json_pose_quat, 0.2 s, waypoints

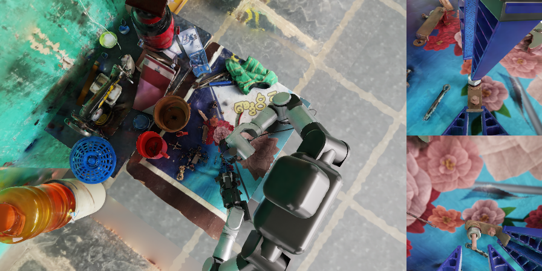R 281 -40 41, 7 12 -99, -85 53 0, 27. L 256 -9 11, 61 -70 -37, -76 -65 0, 15. Camera 328 72 1501, 6 -10 -99, -85 -52 0
{"right": {"position": [0.281, -0.040, 0.041], "rotation": [0.060, -0.482, 0.873, 0.035], "gripper": 0.027}, "left": {"position": [0.256, -0.009, 0.011], "rotation": [0.233, 0.754, -0.345, 0.508], "gripper": 0.015}}

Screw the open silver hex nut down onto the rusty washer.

{"right": {"position": [0.304, -0.075, 0.092], "rotation": [0.063, -0.484, 0.872, 0.033]}, "left": {"position": [0.247, 0.001, 0.027], "rotation": [0.232, 0.756, -0.343, 0.507], "gripper": 0.034}}
